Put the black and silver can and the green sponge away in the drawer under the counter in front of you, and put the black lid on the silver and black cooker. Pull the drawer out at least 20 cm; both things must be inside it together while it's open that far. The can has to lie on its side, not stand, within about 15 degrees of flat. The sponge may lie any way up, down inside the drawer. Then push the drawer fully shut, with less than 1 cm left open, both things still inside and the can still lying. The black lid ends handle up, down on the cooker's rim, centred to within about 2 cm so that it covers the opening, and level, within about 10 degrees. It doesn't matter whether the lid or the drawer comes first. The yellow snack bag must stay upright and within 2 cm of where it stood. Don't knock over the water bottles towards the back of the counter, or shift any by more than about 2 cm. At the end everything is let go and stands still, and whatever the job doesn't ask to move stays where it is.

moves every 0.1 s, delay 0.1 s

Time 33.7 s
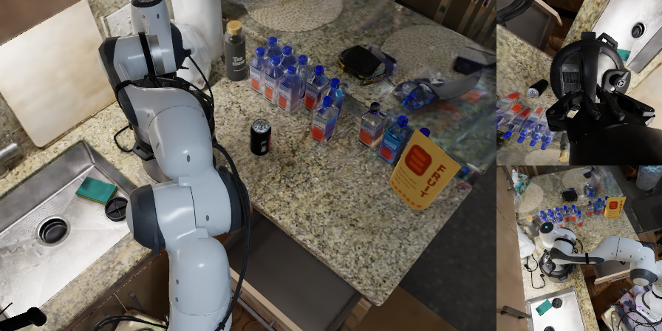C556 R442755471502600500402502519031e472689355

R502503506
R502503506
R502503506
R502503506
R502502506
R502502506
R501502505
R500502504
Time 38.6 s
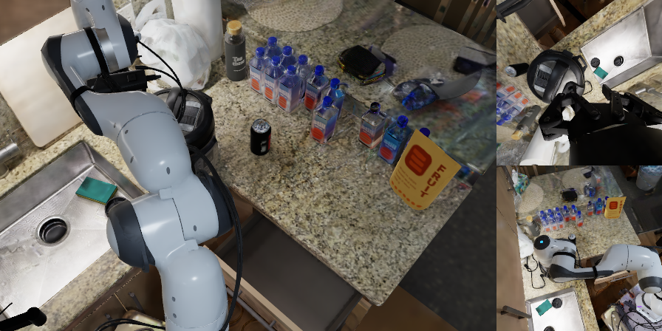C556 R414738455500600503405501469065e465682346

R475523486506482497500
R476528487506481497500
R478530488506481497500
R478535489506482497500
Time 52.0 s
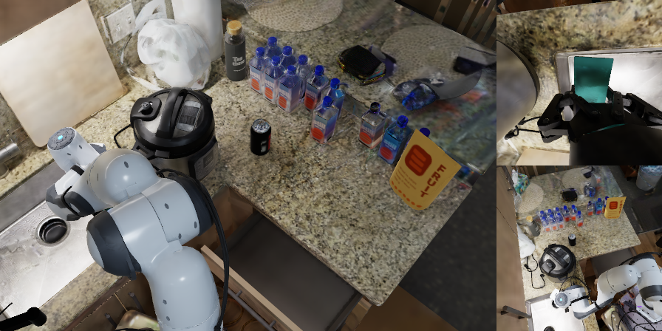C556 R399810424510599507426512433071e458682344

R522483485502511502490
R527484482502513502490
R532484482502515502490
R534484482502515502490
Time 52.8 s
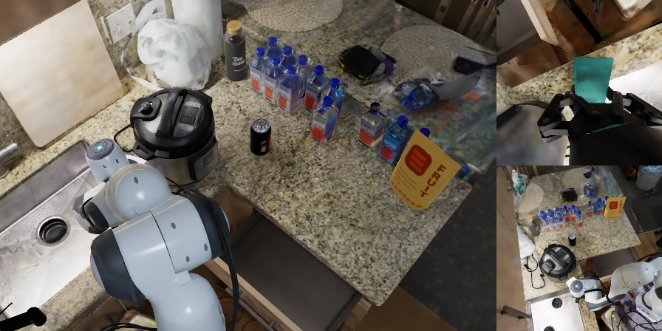C556 R423810411509600502407509463071e465674329

R533486491502515501490
R534487494502515502490
R533487497503514502490
R534488499503514501490
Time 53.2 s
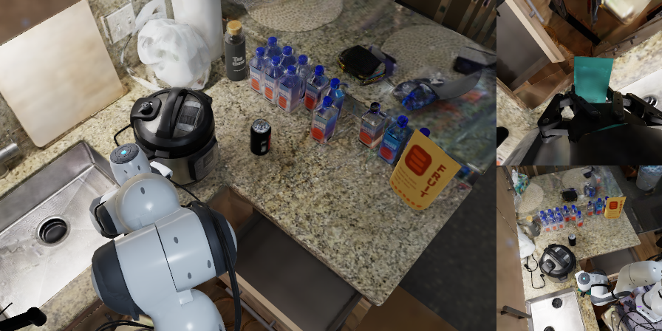C556 R437810407508600499402508482071e468671323

R534489500502515501490
R532490502502514501490
R533490504502514501490
R534490505502515501490
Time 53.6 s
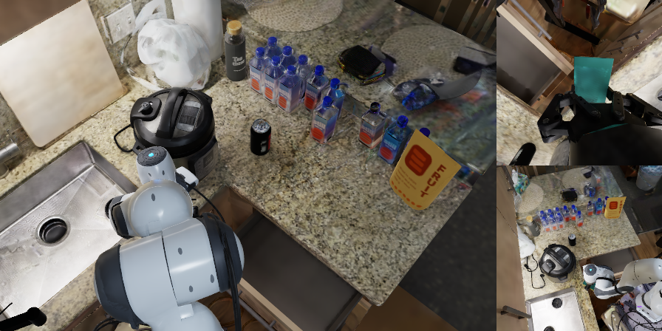C556 R450811404507600496400507502071e470670319

R533490506502514501490
R535488507502514501490
R536487507502514501490
R536486508502514501490
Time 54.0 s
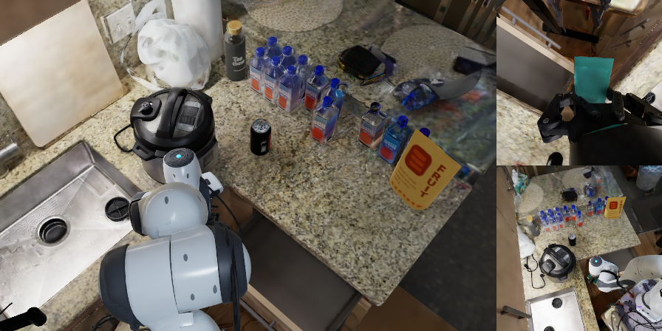C556 R464811402505600494402506521071e472669317

R537486508502514500490
R538486508501514500490
R538487508501514500490
R539489508500514501490
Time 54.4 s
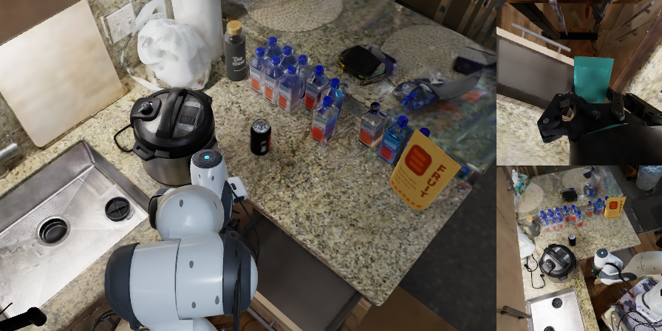C556 R478811400502600493408505540071e474668315

R539490507500514501490
R540492507500514501490
R539499507499513500490
R538505508499512500490
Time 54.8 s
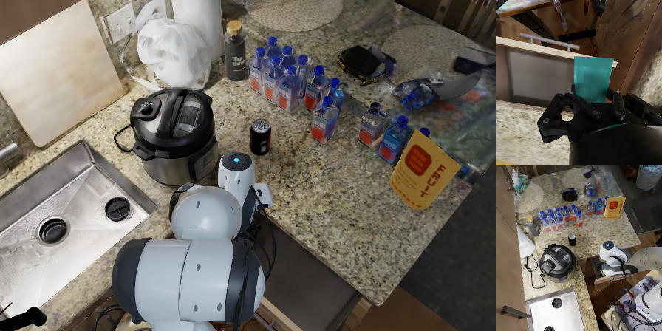C556 R492811398500600493417504556071e477669315

R537512510499510500490
R526511514500506500490
R521520517500503500490
R517527518
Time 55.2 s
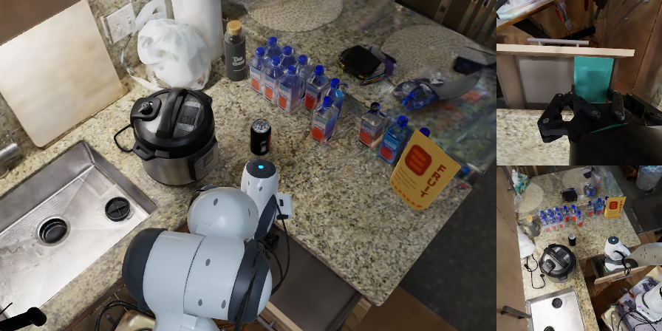C556 R503816395498600491425504566071e480669319

R518535519501499500490
R515530520
R513534519501497500490
R510536519501496500490
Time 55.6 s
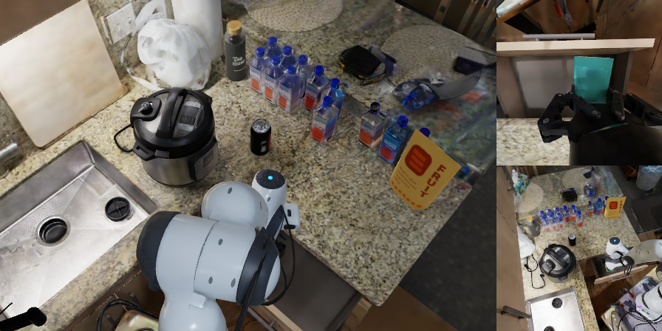C556 R507826393498600491429505570071e484672327

R509536520501495501490
R508534520501494501490
R506525523501494501490
R504521525501493500490
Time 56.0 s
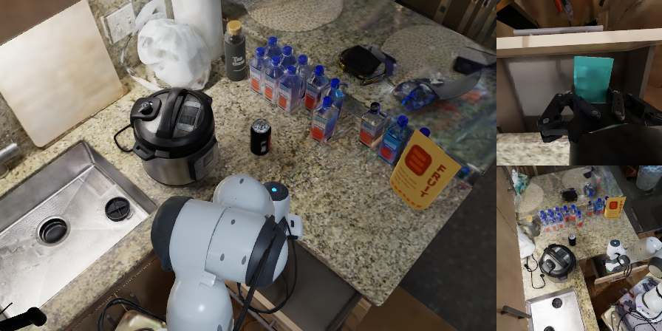C556 R509836391498600491430505571071e487676335

R502517527502493500490
R501515527502493501490
R501514526502493501490
R500513526502493501490
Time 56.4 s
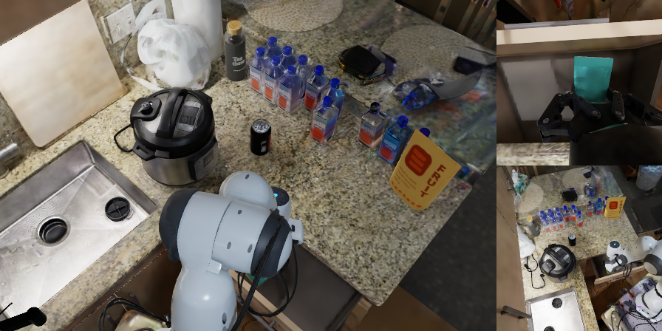C556 R510840391498600490430505572071e489679339

R500512526502493501490
R499511526502493501490
R499511527502493501490
R499509527502493501490
